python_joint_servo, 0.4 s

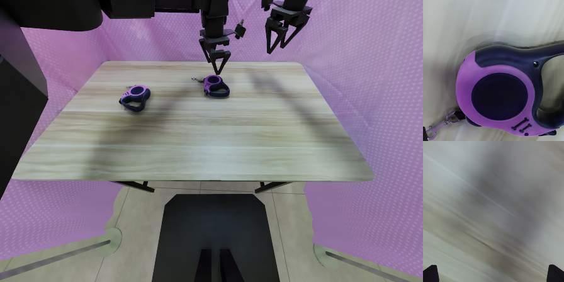R joints -107 25 116 -58 -112 8 83, 701 -202 139, 0 0 -100, 58 -81 0, 67. L joints 100 -4 -116 47 109 -32 -77, 688 13 85, 0 -1 -100, -94 -34 0, 86. Torso joints 180. Base. Camera 219 23 327, 50 0 -87, 0 -100 0
right.servo_j([-1.867, 0.440, 2.027, -1.004, -1.958, 0.144, 1.450])
right.gripper.move(0.067)
left.servo_j([1.749, -0.072, -2.021, 0.820, 1.895, -0.551, -1.343])
left.gripper.move(0.086)
torso.move(0.180)
base.move(0.000, 0.000, 0.000)

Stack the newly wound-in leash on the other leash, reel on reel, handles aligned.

right.gripper.move(0.068)
left.servo_j([1.707, -0.072, -2.041, 0.824, 1.854, -0.538, -1.291])
left.gripper.move(0.087)
